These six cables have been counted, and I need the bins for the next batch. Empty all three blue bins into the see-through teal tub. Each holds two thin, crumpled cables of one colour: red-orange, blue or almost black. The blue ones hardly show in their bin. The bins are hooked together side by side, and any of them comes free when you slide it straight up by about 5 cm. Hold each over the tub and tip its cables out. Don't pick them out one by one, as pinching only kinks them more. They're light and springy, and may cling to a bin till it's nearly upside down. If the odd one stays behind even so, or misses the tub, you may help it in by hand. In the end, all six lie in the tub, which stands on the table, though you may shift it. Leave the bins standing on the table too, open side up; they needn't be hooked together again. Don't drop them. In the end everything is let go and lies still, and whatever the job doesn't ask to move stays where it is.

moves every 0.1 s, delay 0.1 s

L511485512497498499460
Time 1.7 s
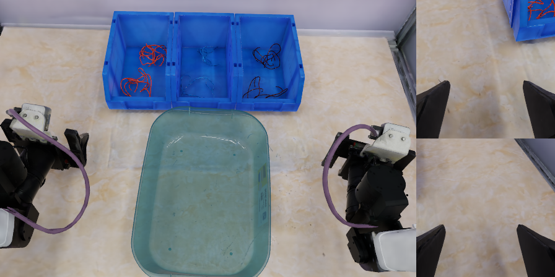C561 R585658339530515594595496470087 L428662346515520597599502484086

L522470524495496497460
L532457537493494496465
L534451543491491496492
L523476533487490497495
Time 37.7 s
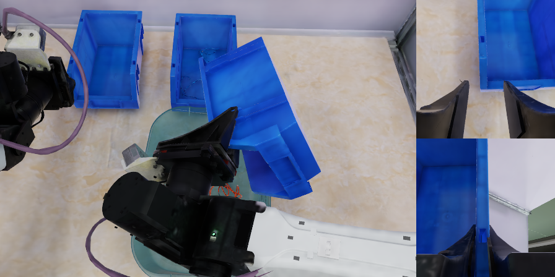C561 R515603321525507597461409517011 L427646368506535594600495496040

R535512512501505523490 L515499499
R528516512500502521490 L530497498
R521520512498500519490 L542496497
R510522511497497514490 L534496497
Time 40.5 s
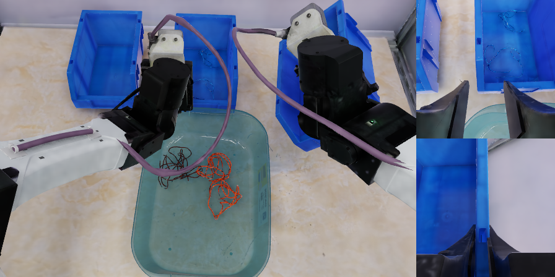C561 R567613351541532586568427494011 L485646367507535594600496494040

R469530552505480535490 L498501500
R467525548506480533490
R472525551507482534490
R472522553509482536490
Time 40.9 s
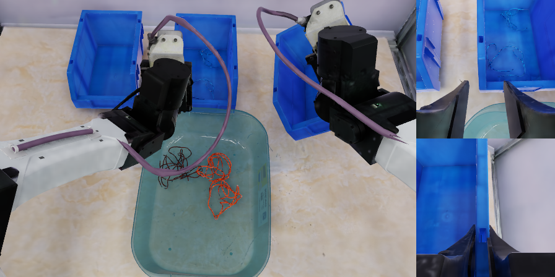C561 R570621358536538585579439494011 L485646367506535593600497495040

R468516549511481534490
R467518553511481535490
R468518554512481536490
R467513551513481534490
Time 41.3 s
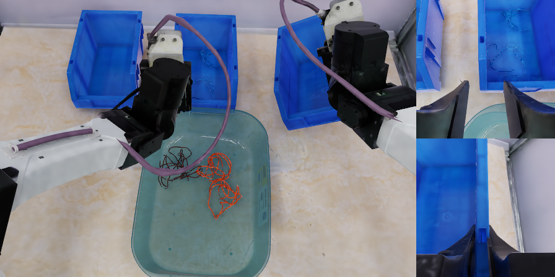C561 R573628365531542585588453491011 L485646367506535593600497495040

R466516552513480535490
R465515552515480536490
R464511550515480535490
R466515548515481533490
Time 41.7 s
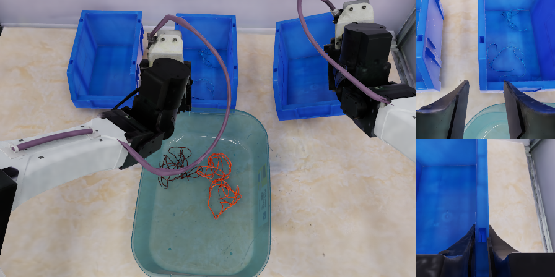C561 R576639375523546586596473488011 L485646367506535593600497495040

R468517546515481530490
R470518545516482528490
R471518540516482524490
R471516534515482521490
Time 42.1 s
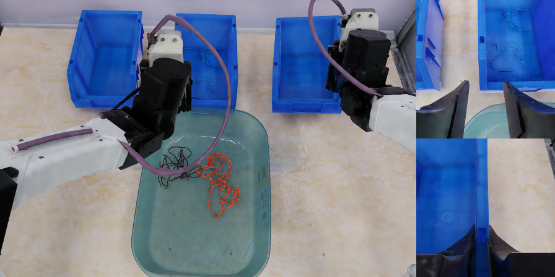C561 R578650382519546586598487485011 L485646367506535593600497495040

R468507527515481518490
R466507521513481516490
R465509517511480515490
R465511515510480514490
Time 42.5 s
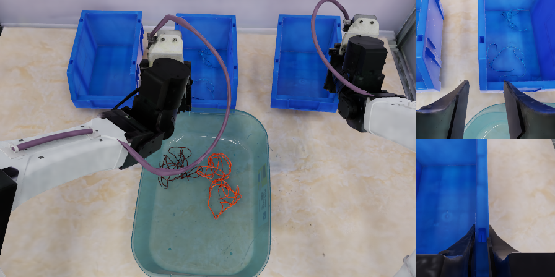C561 R579654386519542589598492483011 L485646367506535593600497495040

R466512513509480513490
R467510511508480513490
R467511510507481512490
R468513509506481512490
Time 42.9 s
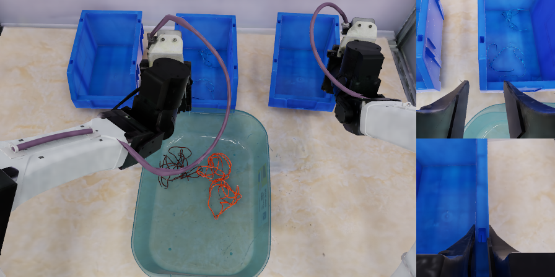C561 R579656387518540590598494483011 L485646367506535593600497495040

R468515508505481512490
R467517507505480512490
R468517506504480511490
R468516505504480511490
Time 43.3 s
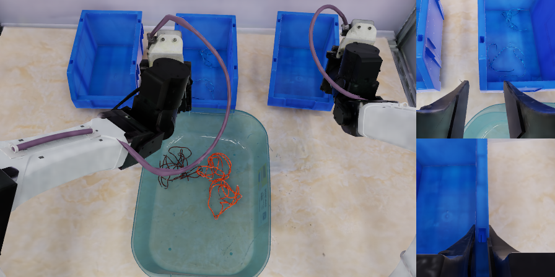C561 R579657388518538591598495483011 L485646367506535593600497495040

R468515504503480510490
R468514503502480510490
R468513503502480510490
R468514503502480510490
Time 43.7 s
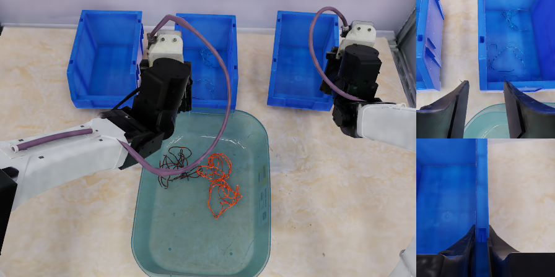C561 R579657388517537591598495483011 L485646367506535593600497495040

R468514503502480510490
R468512503502480509490
R468510503501481508490
R469507502500482506490
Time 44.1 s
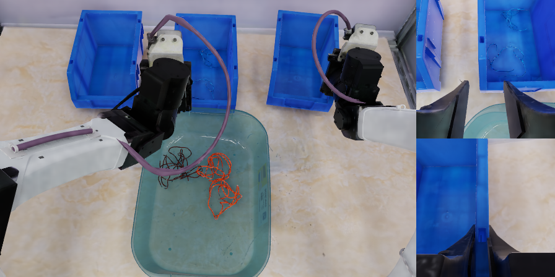C561 R579659389514535593599500484011 L485646367506535593600497495040

R471506500499483505490
R473504499499484504490
R476503498498486504490
R479503499498488503490
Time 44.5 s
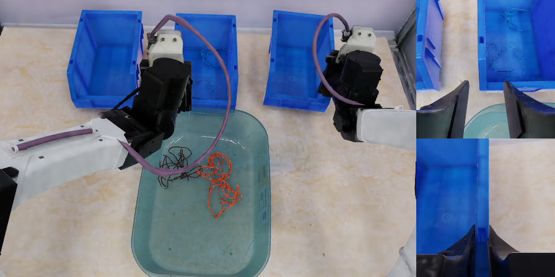C561 R576660390508535593599503490011 L485646367506535594600497495040

R483502499498490503490
R486502499499492502490
R489501499499494502490
R492501499499496502490
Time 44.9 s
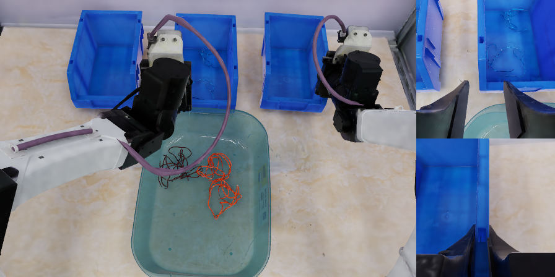C561 R573660390501535594600503497011 L485646367506535594600497495040

R495501499
R497501499
R498501499
R498501499
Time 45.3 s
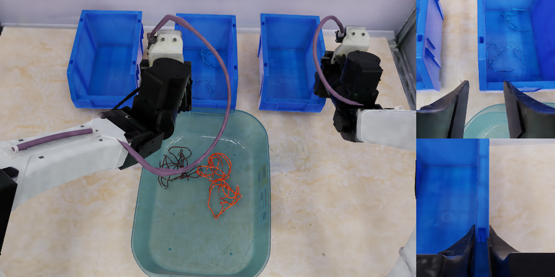C561 R572660390499535594600504499011 L485646367506535594600497495040

R498501499
R498501499
R499501499
R499501499
R499501499499500501530 L500508513
R499501499499500501530 L500516525
R499501499499500500527 L501519530
R505494503503502498500 L502522536
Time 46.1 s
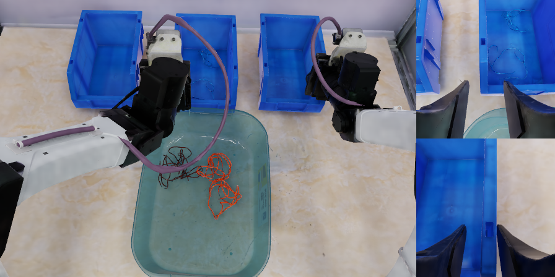C561 R569663388495540592600507502040 L484651371505536593600497496040

R510490506505504498500 L505518538
R511490506505504498500 L508513541503502499500
R510481494505503498500 L507511539503502499500
R510473481504503498500 L506510534503502500500
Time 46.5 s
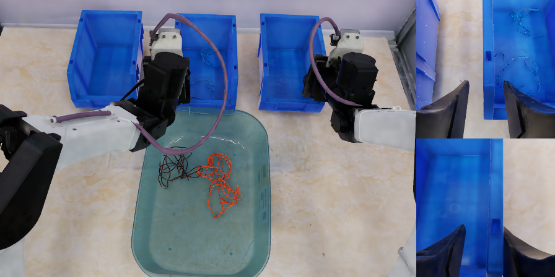C561 R569663388496539592600507502040 L483659381505537593600496497040

R508467469504502498500 L506506526503502500500
R507456464505502498500 L506502520503502500500
R506457470505502498500 L505499515503502500500
R507464468502502498500 L505497513
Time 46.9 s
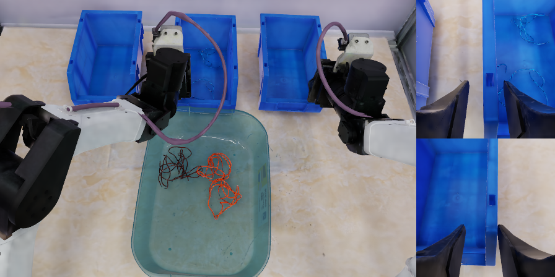C561 R570653378496535593600507501040 L484662386505537593600496496040

R507474464 L504496511
R507482462497502498500 L504497510
R506489472497502498500 L503497509
R505495485498501498500 L503497508
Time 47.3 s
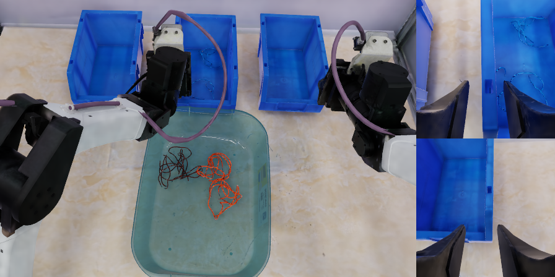C561 R571644369497533594600506501040 L484662387506536593600496495040

R504504493497501498500 L503497508
R504510494496501498500 L503497507
R504509495496501499500 L503497507
R504507495497501499500 L502498506
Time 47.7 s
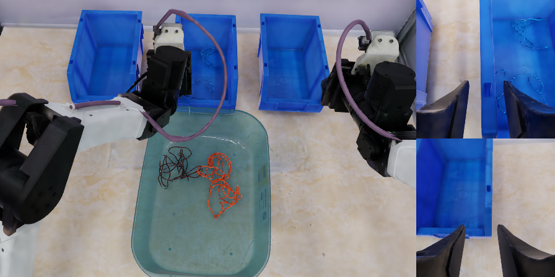C561 R571643368497534594600506501040 L485662389506535593600496495040

R504506496497501499500 L501499503500500500460
R503503497 L500500501500500500460
R502500499 L500500500500500500474
R501498500 L500500500500500500491
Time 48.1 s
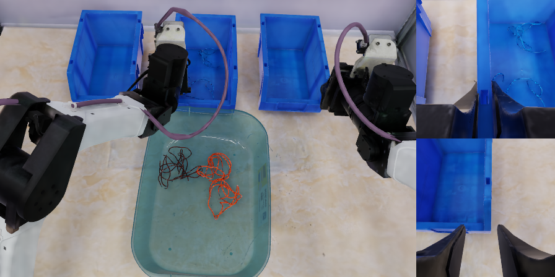C561 R571645367497537593600506500040 L485661390507535594600496494010

R501497501 L500500500500500500490
R500497501 L500500499500500500490
R500497501
R500497501
R500497501
R500497501
R500497501
R500497501
R500497501 L500492500
R500497501 L500483500
R500497501 L500474500
R500497501 L500467499
R500498501 L500463499
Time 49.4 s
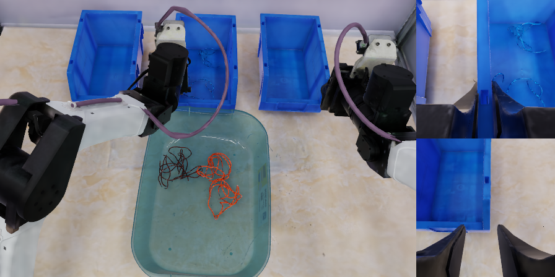C561 R571645367498537593600505500040 L485661390506536593600497494010

R499498501 L500460499
L500458499
L501457500503500498490
L501456500504500497490
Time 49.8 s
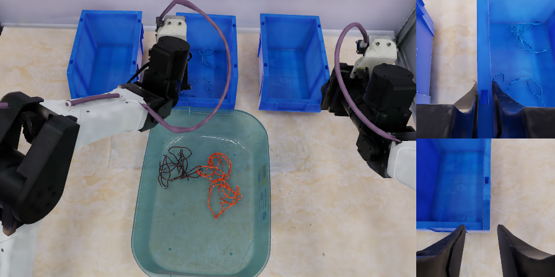C561 R571645367498537593600505500040 L484659389506539592600499494010

L502455501505500497490
L502453502505500496490
L502451503506500496490
L503452503507500495490
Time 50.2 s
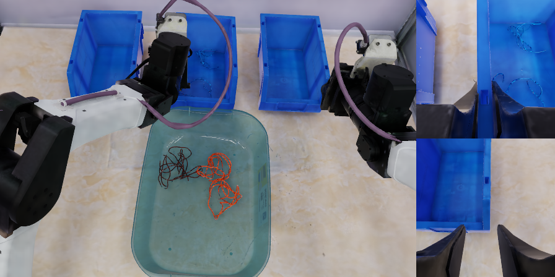C561 R571645367498537593600505500040 L484658389505541591600501494010

L503453503507500495490
L503454504508499494490
L503454504508499494490
L503455504508499494490
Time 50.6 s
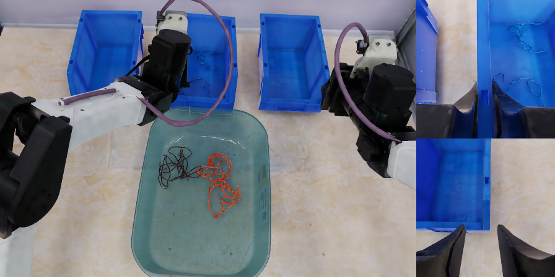C561 R571645367498537593600505500040 L484657388505542590600501494010

L503455504508499494490
L504457505508500494490
L504462506508500494490
L503475505506500495490
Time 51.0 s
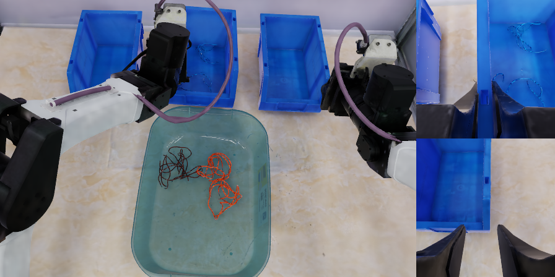C561 R571645367498537593600505500040 L484648389506538592600499494010

L502492503503500497490
L502505501
L501510501
L501510501
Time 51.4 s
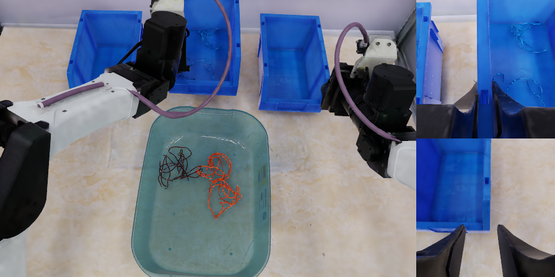C561 R571645367498537593600505500040 L485643389507535594600497494010

L501510500
L501510500
L500511500
L500512499
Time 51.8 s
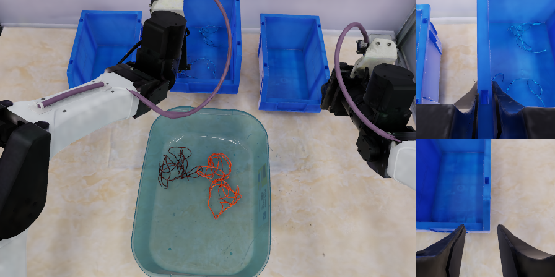C561 R571645367498537593600505500040 L485642390507533594600495494010

L499512499
L499512499
L499511499
L499508498
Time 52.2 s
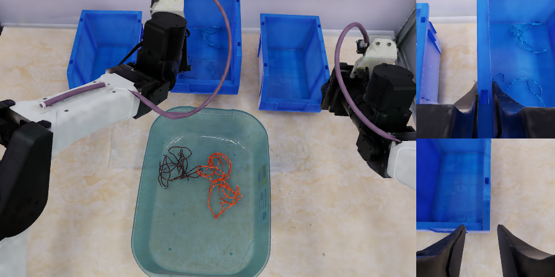C561 R571645367498537593600505500040 L485644390507534594600496494010

L499504499
hold
hold
hold
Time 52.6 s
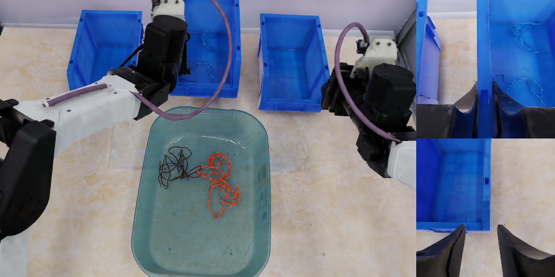C561 R572645367498537593600505500040 L485646390507535593600496494010

L495491497501499505490
L490483493502499509490
L485464482502499514490
L481445470503499517490
L477426458504499520490
L483430465505499515490
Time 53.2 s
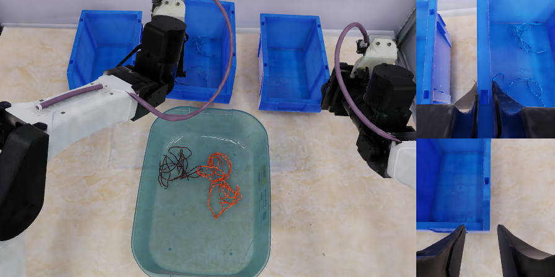C561 R572645367498537593600505500040 L480641385502537593599509494010

L484430462505499516490
L480443455503499520490
L473452445500498526490
L472458442499498527490
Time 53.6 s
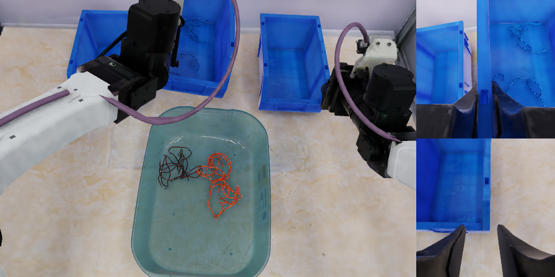C561 R572645367498537593600505500040 L478623377500531595598518493010

L473460444500498526490
L474465449500497525490
L477479462499496520490
L478486461498497522490
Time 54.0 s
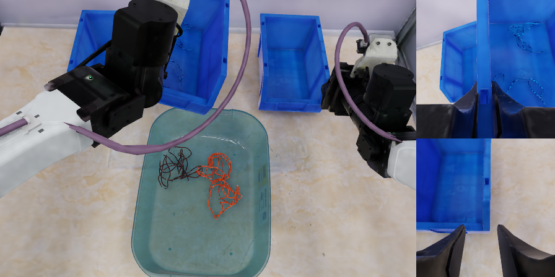C561 R572645367498536593600505500040 L474610361496529596592538493010

L477489458498497523490
L476488452498497525490
L477485447499498526490
L476483447500498527490
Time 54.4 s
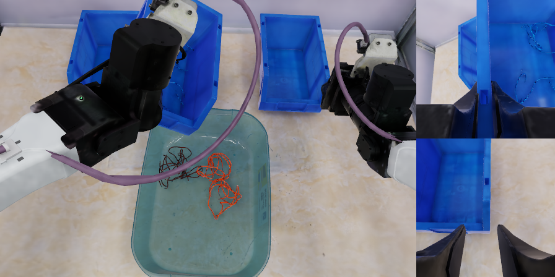C561 R572645367498536593600505500040 L472608350493529596585552491010

L475487454500497525490
L475493453500497529490
L475497452500496532490
L477500461500496528490
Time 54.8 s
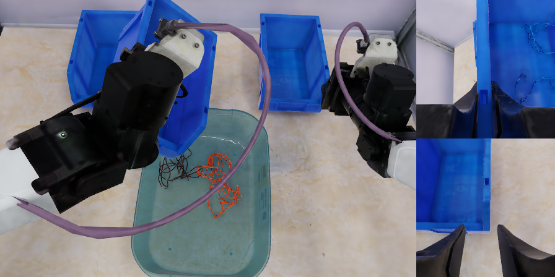C561 R572645367498536593600505500040 L470605337490525596574566490010

L479500462500497529490
L479499463501496531490
L481501461502497535490
L485501460502498537490
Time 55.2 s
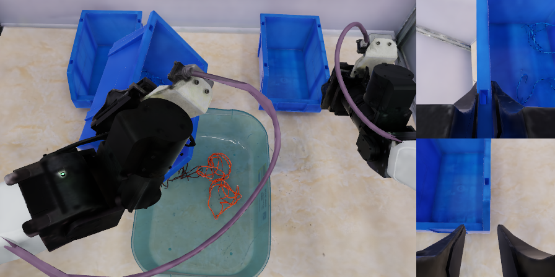C561 R572645367498536593600505500040 L469607327489521597559580489010

L487502465502497539490
L488499470503496539490
L491498474503496539490
L495499478503496541490
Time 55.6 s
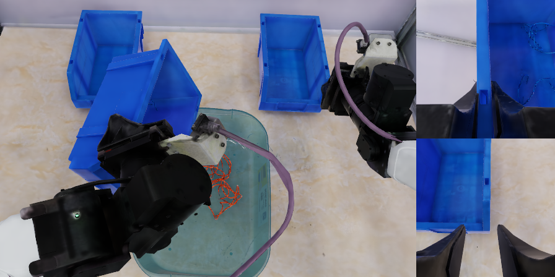C561 R572645367498536593600505500040 L471608318489517598537592488010

L500499482502496542490
L505499485502496543490
L509496488501497543490
L512492489501497542490
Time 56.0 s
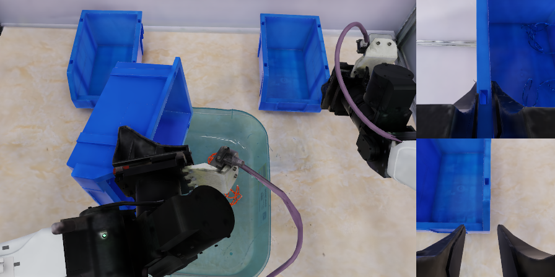C561 R572645367498536593600505500040 L476610315488513598510599488010

L514489491501497542490
L518485493501497542490
L521481495501497542490
L522479496501497542490
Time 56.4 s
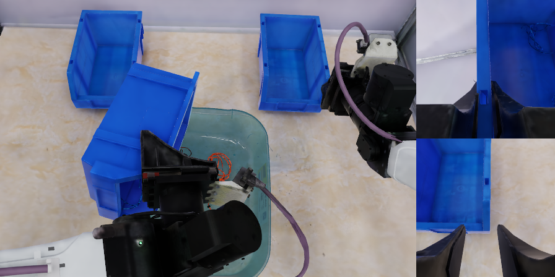C561 R572645367498536593600505500040 L484611315488511599482597487010

L524481496500497542490
L525484497499497543490
L527487496499498543490
L528490496499498544490
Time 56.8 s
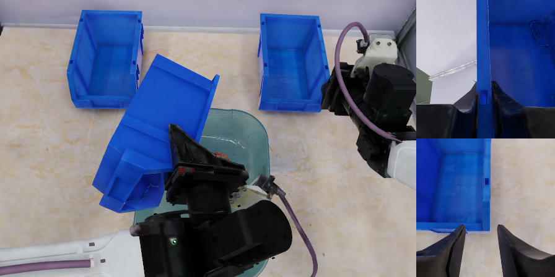C561 R572645367498536593600505500040 L494609316488510599458589486010

L529494495499498545490
L531497495499498545490
L521495495500498537490
L518496494500498535490
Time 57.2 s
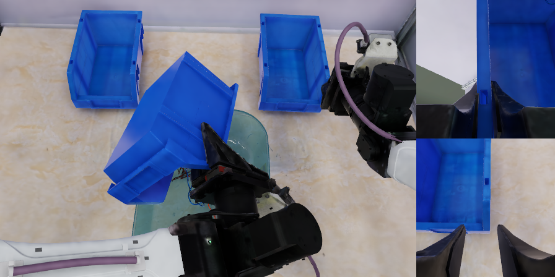C561 R572645367498536593600505500040 L505611317489510599434574485010

L515496493501497533490
L516498494500497532490
L513499493501497529490
L509500493501497525490
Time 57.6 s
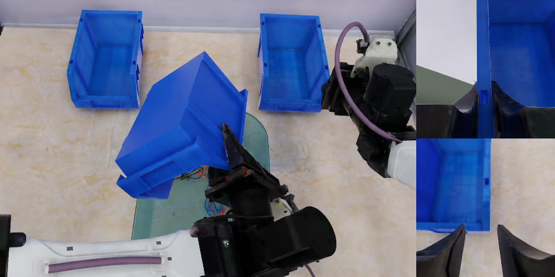C561 R572645367498536593600505500040 L510612317489509599425564486010

L506498493501496522490
L506499493502496520490
L506500493502496520490
L505501492502496520490
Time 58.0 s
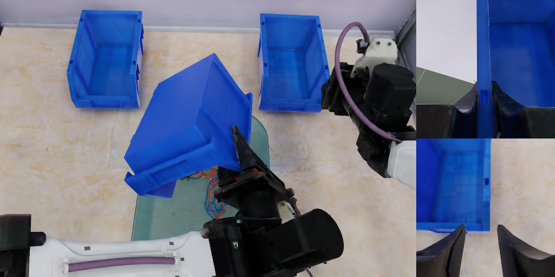C561 R572645367498536593600505500040 L514613317490509599420559486010

L505500492502496519490
L505500493502496519490
L502498493502496518490
L500496493502496517490
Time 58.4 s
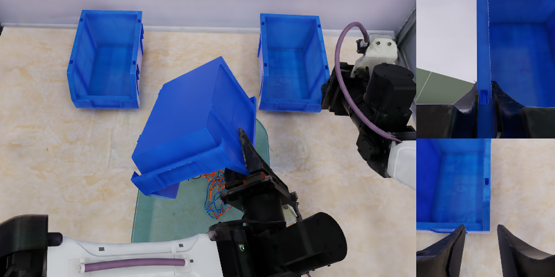C561 R572645367498536593600505500040 L516615317491509599418555487010

L498494492502495516490
L497495492502495516490
L496496492502495516490
L496496493501495516490
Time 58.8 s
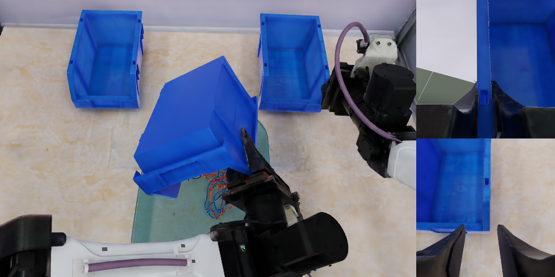C561 R572645367498536593600505500040 L516614317490508599418555487010

L496498494501496515490
L496499496501496514490
L496501497500497511490
L496502499500498508490
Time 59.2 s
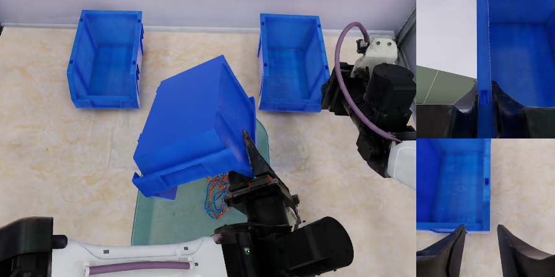C561 R572645367498536593600505500040 L517614316488507599413548486010

L496500499501498505490
L496499499501498502490
L496498499
L496498499
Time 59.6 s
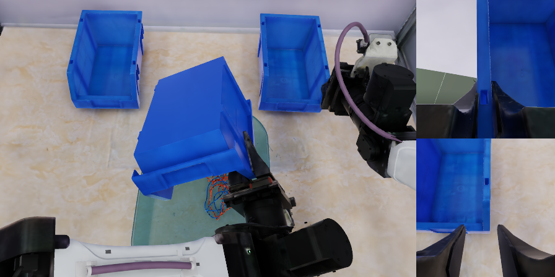C561 R572645367498536593600505500040 L517614316487507599411543486010

L496498499
L496498499
L496498499
L496498499
L496498499
L496497499
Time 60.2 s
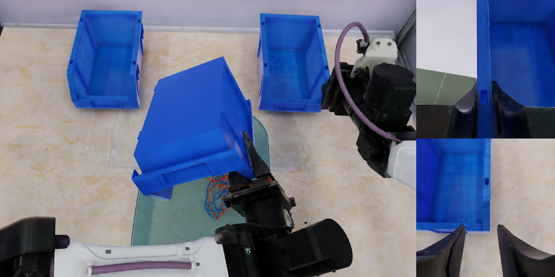C561 R572645367498536593600505500040 L517614316487507599411543486010

L496497499
L496498499
L496497499
L496497499
